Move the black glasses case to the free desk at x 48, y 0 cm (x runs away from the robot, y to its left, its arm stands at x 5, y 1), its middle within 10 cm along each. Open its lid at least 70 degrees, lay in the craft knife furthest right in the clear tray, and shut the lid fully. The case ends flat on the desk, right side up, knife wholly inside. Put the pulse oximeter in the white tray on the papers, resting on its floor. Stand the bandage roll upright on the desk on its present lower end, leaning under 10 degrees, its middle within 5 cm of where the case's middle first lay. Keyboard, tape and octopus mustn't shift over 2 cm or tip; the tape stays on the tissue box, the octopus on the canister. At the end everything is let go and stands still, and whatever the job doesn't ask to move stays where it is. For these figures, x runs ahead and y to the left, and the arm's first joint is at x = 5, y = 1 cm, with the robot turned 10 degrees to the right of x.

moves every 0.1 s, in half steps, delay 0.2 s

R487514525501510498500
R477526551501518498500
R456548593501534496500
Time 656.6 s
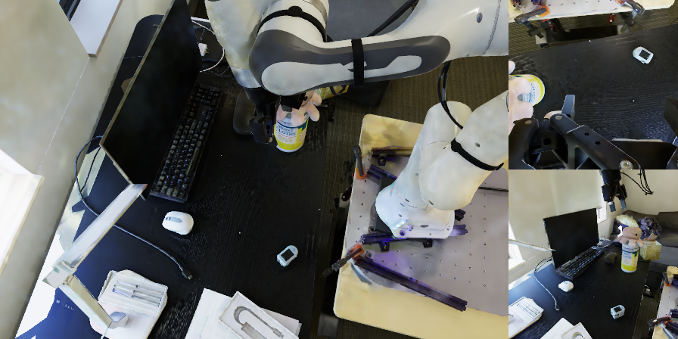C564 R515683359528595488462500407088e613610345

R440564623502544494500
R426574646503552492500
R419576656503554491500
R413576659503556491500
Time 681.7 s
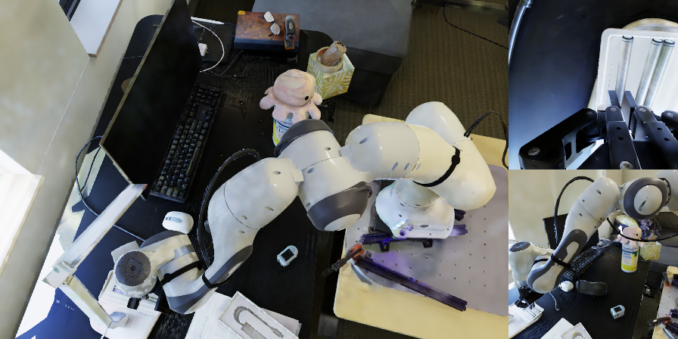C564 R420786294479598506476500403010e532667325

R502476501500500500491
R502450501500500500491
R529412508
R558382515498498499491
R606366529495496496491
R645362538493494496491
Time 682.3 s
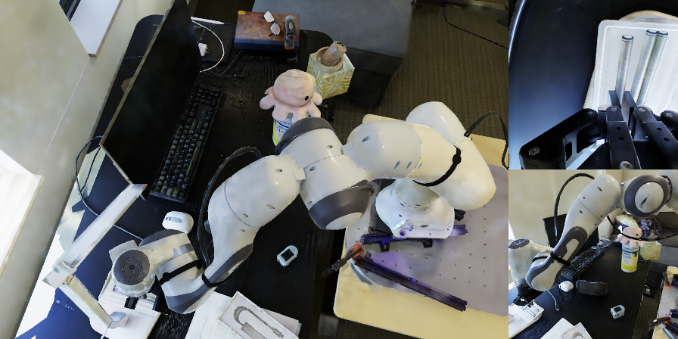C564 R419781294478597505476500403009e533663326

R674366547491492495491
R692372551491492495491
R701382562489490496491
R704390572487488496491
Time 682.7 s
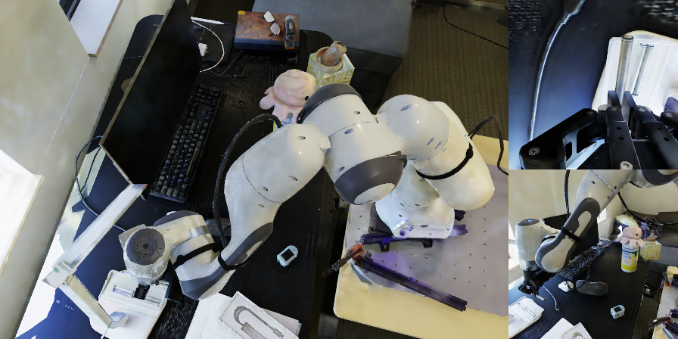C564 R432764297478597501478496403009e543643331

R693416592482486496491
R681436609482484498491
R654468619481484500491
R631490619480482502491
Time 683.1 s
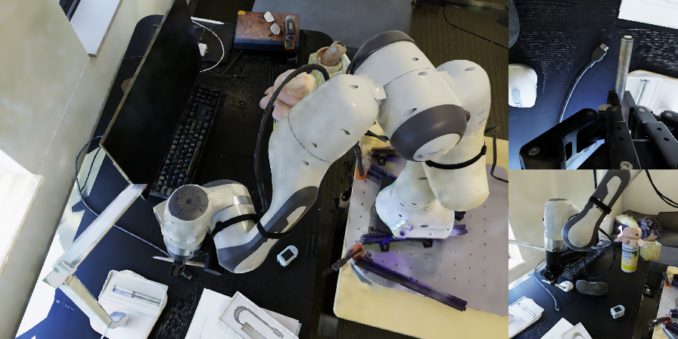C564 R455750306480598490483487402009e561624340

R606510613480482502491
R586522609480480504491
R570536612478480503491
R561548613474478502491
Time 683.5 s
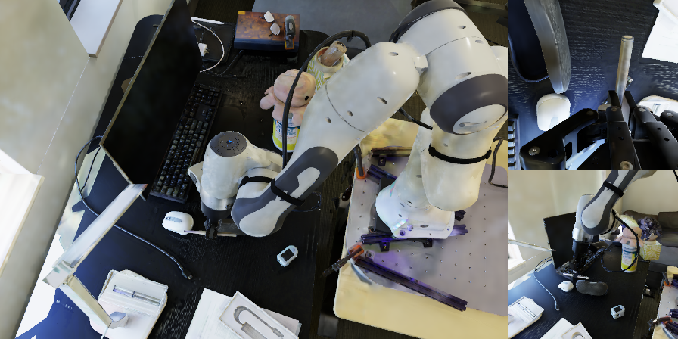C564 R473750324482596477490475404009e574616346

R556556616471476499491
R549562619468476500491
R534556600471478499491
R520548578475482500491
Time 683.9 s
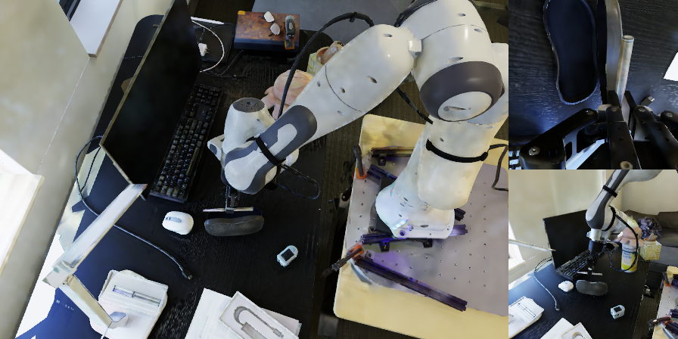C564 R484758343484592464499463407009e574616353

R498526537483488501491
R485508508489492503491
R481496487491494501491
R482488484493496502491
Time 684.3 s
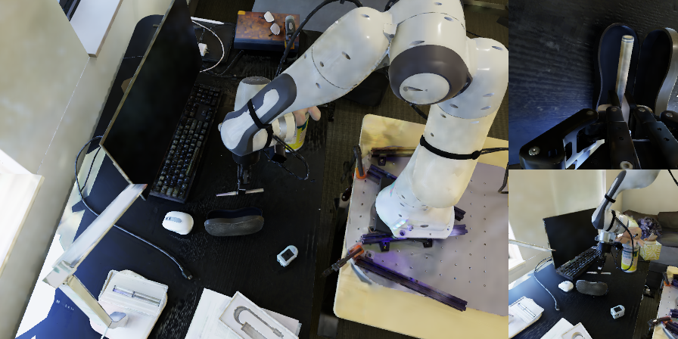C564 R490766357488588455505455411009e570619361

R484488486496496501491
R485488487
R489492490
R494496494
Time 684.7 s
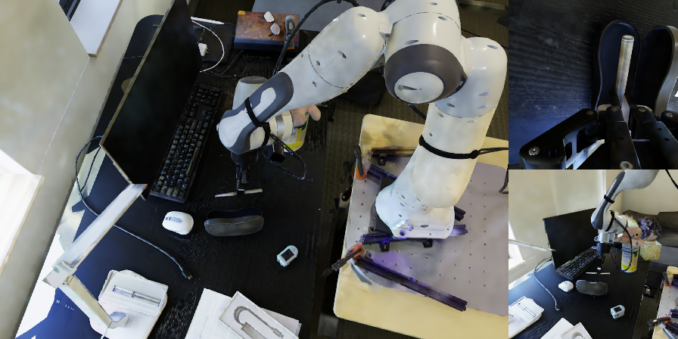C564 R489766357488587453506453412009e569620362

hold
hold
hold
hold
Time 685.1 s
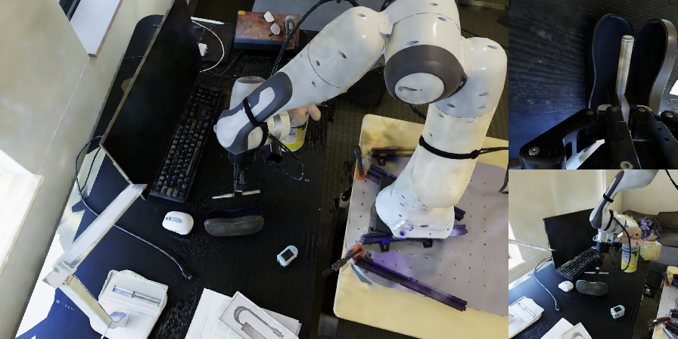C564 R488765355488587451508452413009e568620361

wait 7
R500522487502504501491
R499546472504506499491
R494570460506508500491
R492586453508508501491
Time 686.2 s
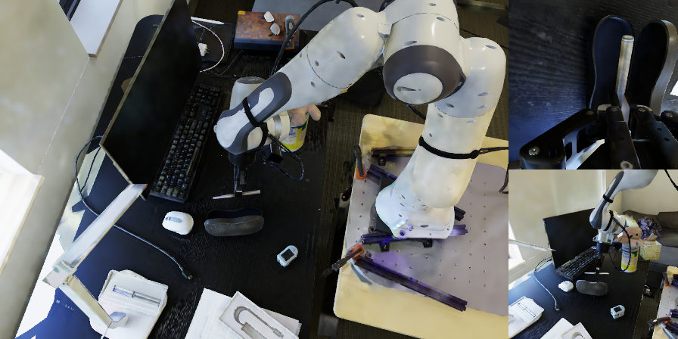C564 R488766355489587451507452413009e568620362

R492588455506506502491
R490584461
R485568474
R483554482
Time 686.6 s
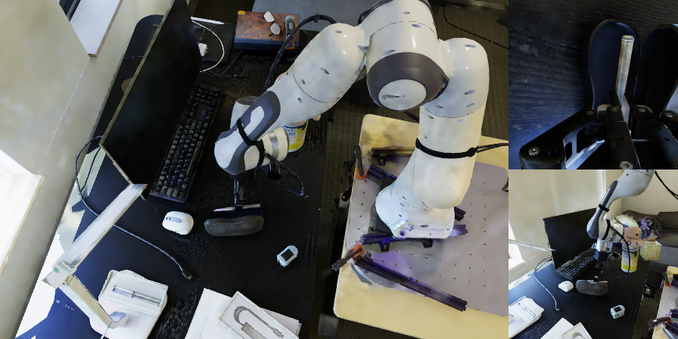C564 R488777348489588454503454411009e560625362

R484534492503500505491
R486518497503500505491
R489508501503500505491
R491502501502500507491
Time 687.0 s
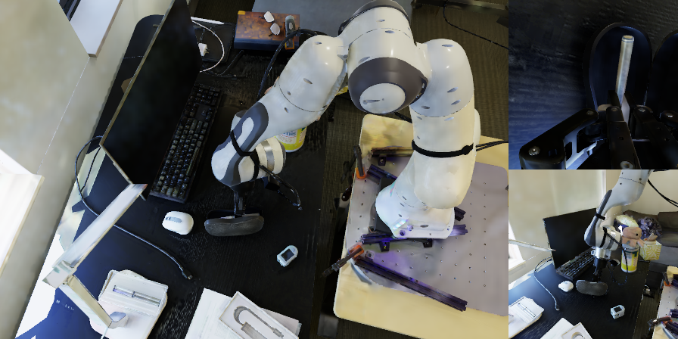C564 R487784345489588453503453412009e554630363

R495500503504500506514
R497500501504500506508
R500502500503500505508
R502502501
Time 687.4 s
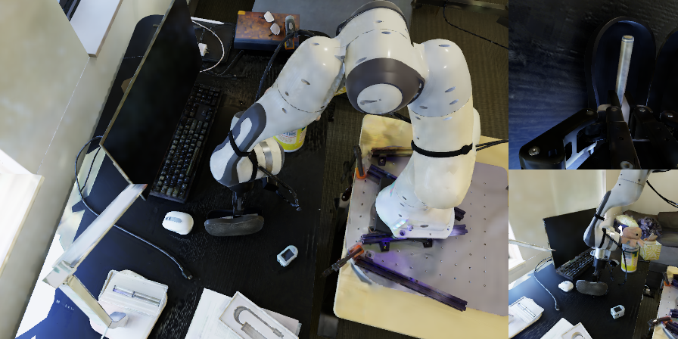C564 R486785345488588454503454411009e554630364

R509476516
R515450530
R521416545
R528386556
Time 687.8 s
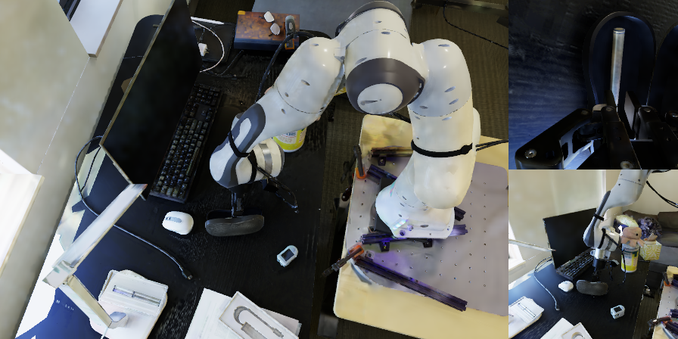C564 R485785345486588455504455411016e554630363

R534382551
R538388544
R539420523500500494500
R535452508499500491500
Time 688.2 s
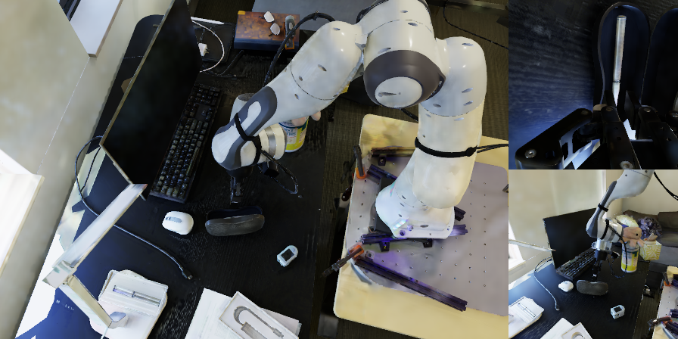C564 R484773353484588455505455411016e562624363

R532476498499500491500
R529488495499498491500
R525492496499498491500
R522490497498498493500
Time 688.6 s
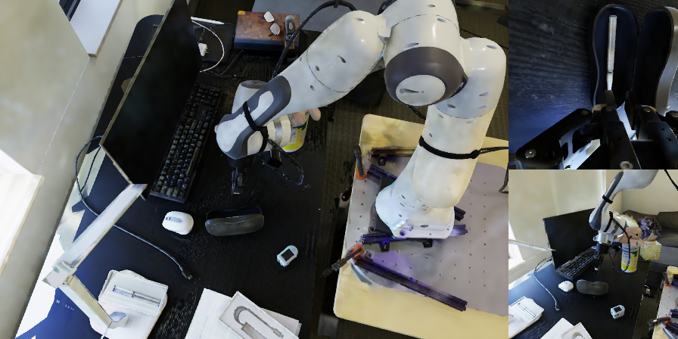C564 R486766355483588455505455411016e568620361

R517488499
R510488501
R506490500
R503494499
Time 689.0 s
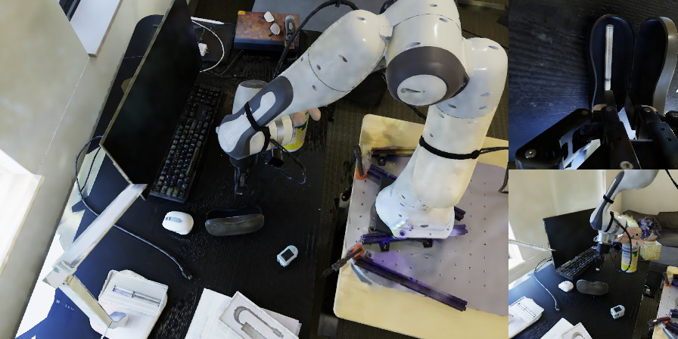C564 R488766355486588454504454411016e568620361

hold
hold
R498504499
R497504501
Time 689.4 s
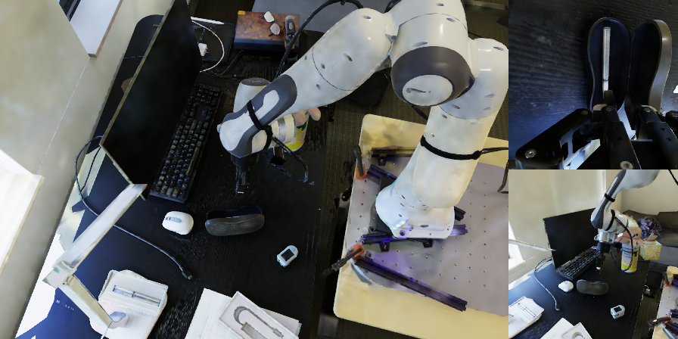C564 R489765355487588454504454411016e570619360

R497504501
R497504501
R497504501
R497504501
R497504501
R494490487520496496488
R492476474539492492488
R487468437552490488486
R487460401556488491495
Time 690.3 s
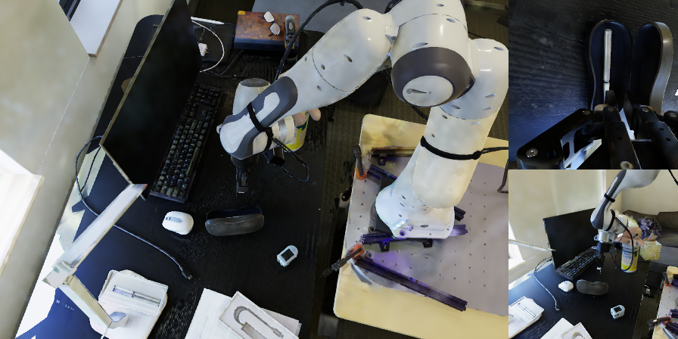C564 R489765355489590458505458409009e570618359

R492466384550492496500
R499478384541494497500
R501494395534496499500
R500504405530496497500
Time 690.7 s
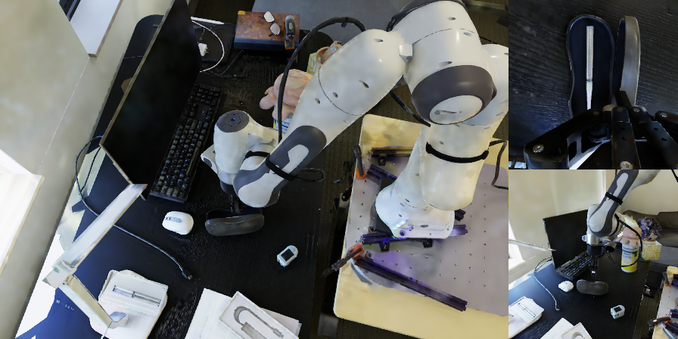C564 R487761340498598482510483402000e572617350

R494532437522498499500
R488554460515500501500
R483572488506502500500
R480582504
